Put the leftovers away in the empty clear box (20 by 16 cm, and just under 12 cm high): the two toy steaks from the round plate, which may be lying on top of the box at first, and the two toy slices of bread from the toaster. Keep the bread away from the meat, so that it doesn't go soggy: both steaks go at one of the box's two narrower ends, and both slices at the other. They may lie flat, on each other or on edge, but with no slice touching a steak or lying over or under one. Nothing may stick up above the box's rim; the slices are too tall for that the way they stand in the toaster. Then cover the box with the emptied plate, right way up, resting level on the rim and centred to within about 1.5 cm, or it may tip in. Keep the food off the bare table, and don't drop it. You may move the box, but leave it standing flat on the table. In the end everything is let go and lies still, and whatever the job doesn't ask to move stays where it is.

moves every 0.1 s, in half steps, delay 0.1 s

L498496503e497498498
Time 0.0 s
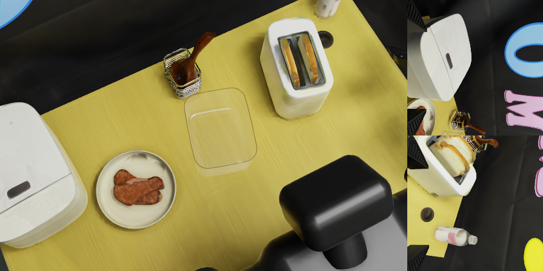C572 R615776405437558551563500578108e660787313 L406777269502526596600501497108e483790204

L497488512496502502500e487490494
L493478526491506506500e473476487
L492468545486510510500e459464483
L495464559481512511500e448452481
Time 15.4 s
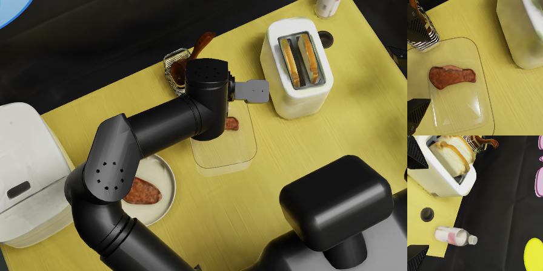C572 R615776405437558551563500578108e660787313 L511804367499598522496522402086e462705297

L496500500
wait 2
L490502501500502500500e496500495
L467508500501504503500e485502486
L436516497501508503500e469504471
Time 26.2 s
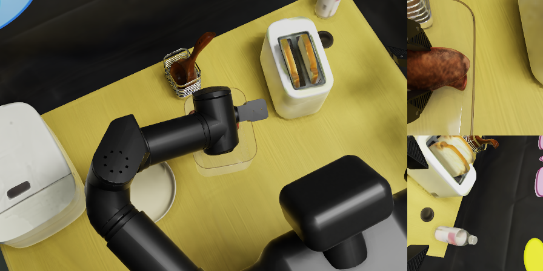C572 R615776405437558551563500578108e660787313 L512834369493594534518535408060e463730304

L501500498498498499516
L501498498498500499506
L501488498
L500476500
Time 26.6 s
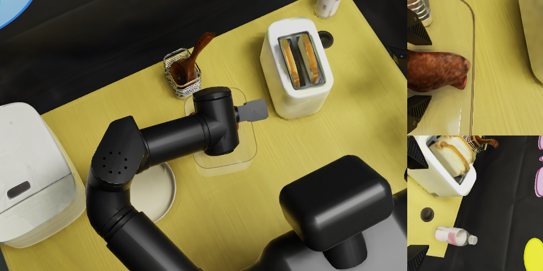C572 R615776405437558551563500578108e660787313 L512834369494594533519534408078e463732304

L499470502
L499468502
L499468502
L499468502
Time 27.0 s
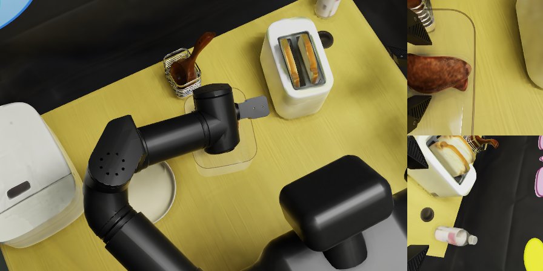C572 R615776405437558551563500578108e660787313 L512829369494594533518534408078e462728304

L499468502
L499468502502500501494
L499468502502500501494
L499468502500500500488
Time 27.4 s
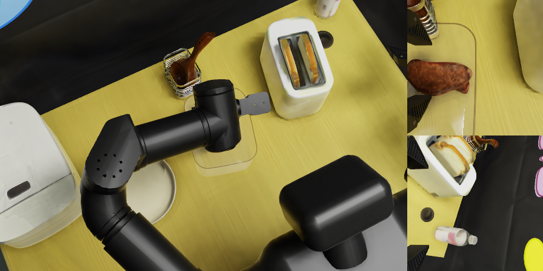C572 R615776405437558551563500578108e660787313 L512823369494594534518534408076e462724303

L499468502500500500488
L499468502500500500488
L500470500500500500488
L497468501500498500488
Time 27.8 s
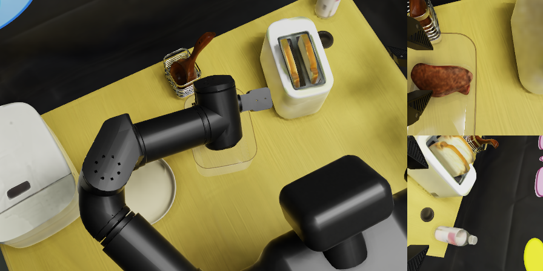C572 R615776405437558551563500578108e660787313 L512817369494594533518534408062e462720302

L497468501500500500488
L498468503503500499488
L501470503503500499488
L497470501496498500488
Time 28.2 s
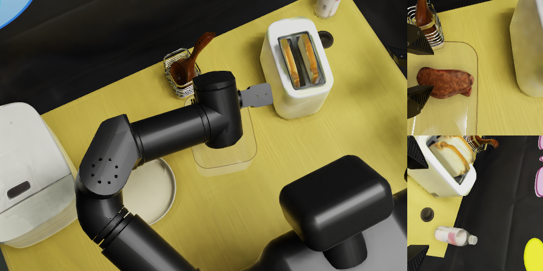C572 R615776405437558551563500578108e660787313 L512812369494594533519534408049e461717301

L494468498492498497488
L490470501483496494488
L485474497470492490488
L479474503468490491491
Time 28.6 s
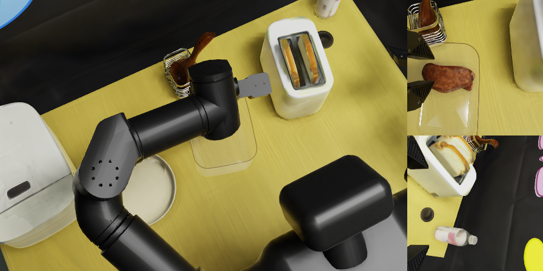C572 R615776405437558551563500578108e660787313 L511805367497598522522522405033e462712300

L477474502467492493495
L477478502469492492500
L479480503472490492500
L480482501474492493500
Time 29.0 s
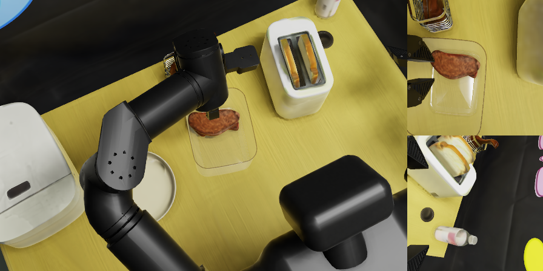C572 R615776405437558551563500578108e660787313 L508801366504600497528496404026e467708303

L483482501474494493500
L489492502485496497500
L494502506
L500502500
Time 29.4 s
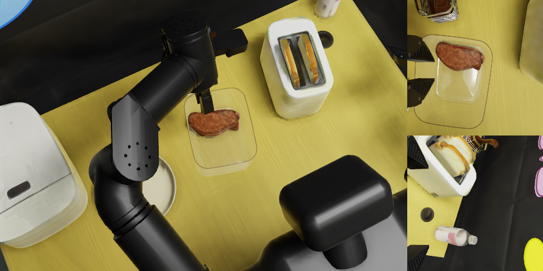C572 R615776405437558551563500578108e660787313 L506798366508598483531482407026e471708305

hold
Le494508498
Le494508498
hold
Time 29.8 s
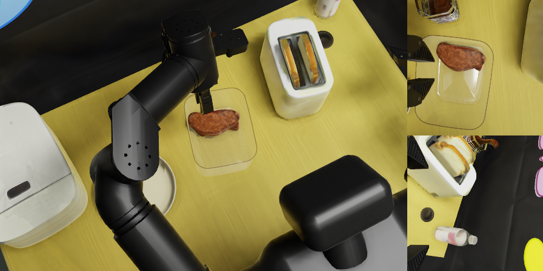C572 R615776405437558551563500578108e660787313 L505798366507598483531482407026e471709306

hold
hold
hold
hold
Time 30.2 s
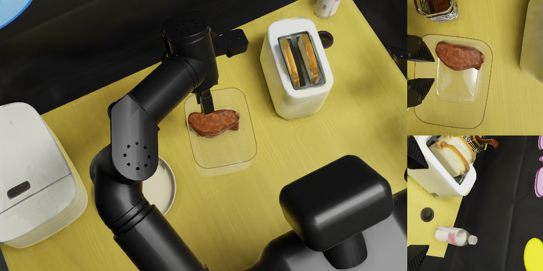C572 R615776405437558551563500578108e660787313 L506798366508598483531481407026e471709306

hold
hold
L492508502499498497500e494506498
L464524508497496493500e487522499
L427548510492494490500e478540498
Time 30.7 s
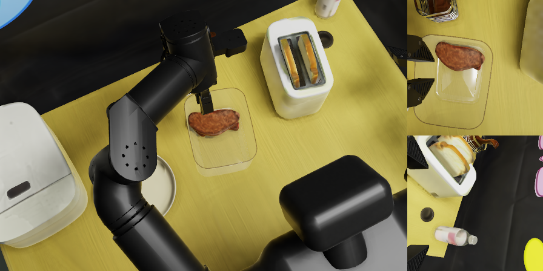C572 R615776405437558551563500578108e660787313 L506798366508598483531481407026e470710305

L386572503488492490500e471558498
L358586484484490492500e467570493
L336592459481492497500e465574487
L336590437479496499500e469572485
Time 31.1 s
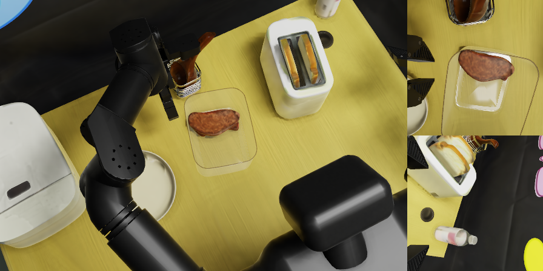C572 R615776405437558551563500578108e660787313 L481812365517595474532470410026e464722304

L349578424480496501500e475564484
L376558427482498505500e479550484
L423534450488500504500e489532491
L473514480e497512498
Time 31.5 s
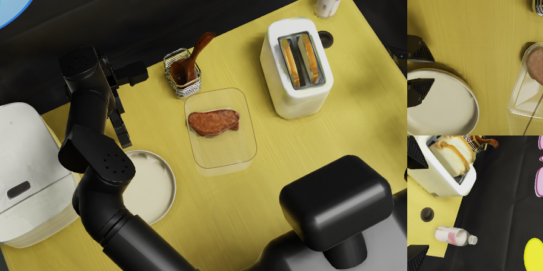C572 R615776405437558551563500578108e660787313 L454826351516591462534459415026e459733301

L495502497
hold
hold
hold
R489502495502486497460
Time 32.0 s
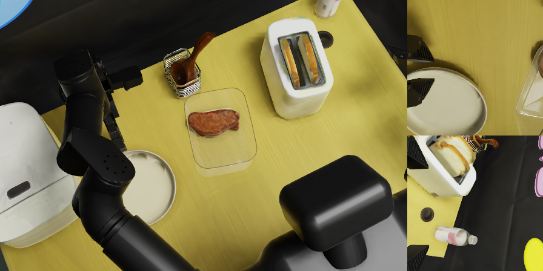C572 R615776405437558551563500578108e660787313 L452827349516590461534457416026e458734301

R478502490506470494460
R477506488507464493460
R479506489508466491460
R479506489507466490460e535470497
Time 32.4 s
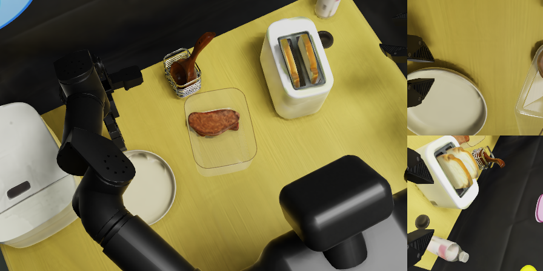C572 R611776403430559541547495588072e661787313 L452827350516591461534458416026e459734301

R476506489507464490470e543460499
R484506492509468487482
R480506490509468487494
R474508485506466487500
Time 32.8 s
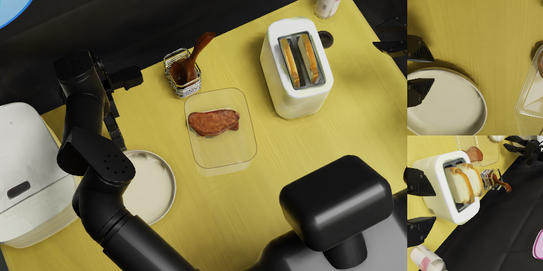C572 R605777401426563525520485597033e668780313 L452827350516591461534458416026e459734301

R474508488508466488500e534454517
R474506488509468487500e537448517
R482510488508470484500
R475508487510468485500
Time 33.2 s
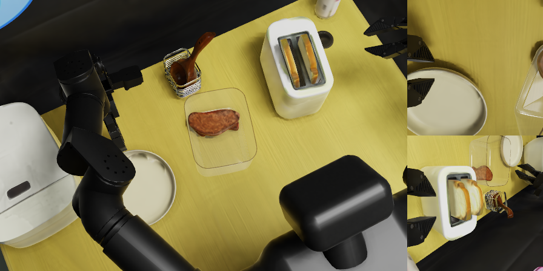C572 R600777399427567513498478598033e673773317 L452827350516591461534458416026e459734301

R474506488510468485500
R473504490513470484500e524444530
R475504491513470484500e525436528
R480508487512472482500
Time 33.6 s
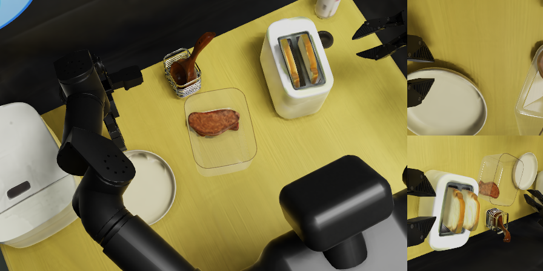C572 R594778396434575502470470591033e676764323 L452827350516591461534458416026e459734301

R477508488511472483500
R474506488512472482500
R475504491514472483500e506440535
R475502491516472482500e505438532
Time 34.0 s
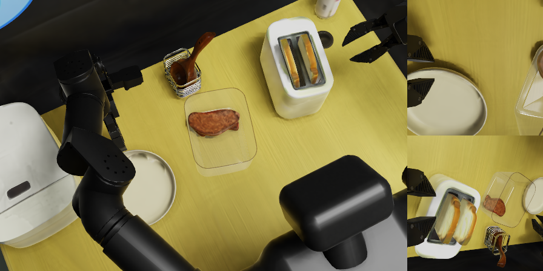C572 R589779393444583497448468579033e678754330 L452827350516591461534458416026e459734301

R479508489515474481500
R475508487515474481500
R474506488515474481500
R474502488517474480500
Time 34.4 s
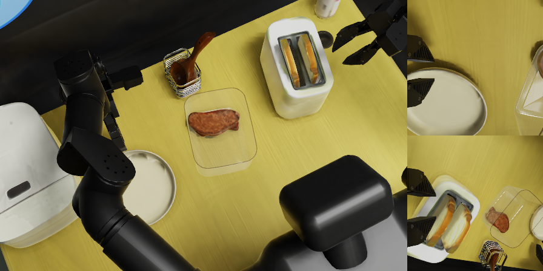C572 R584780391456590497430467564033e678742337 L452827350516591461534458416026e459734301

R474504488517474480500
R474504488519474481500
R476504489519476481500
R475504487517476480500
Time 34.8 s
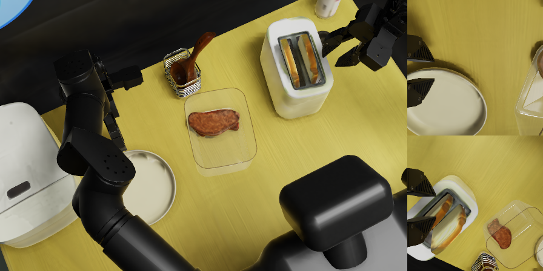C572 R579780390468595503416470546033e675729343 L452827350516591461534458416026e459734301

R475506487519476479500
R475508487520476480500
R475508487520476480500
R477508488520476480500
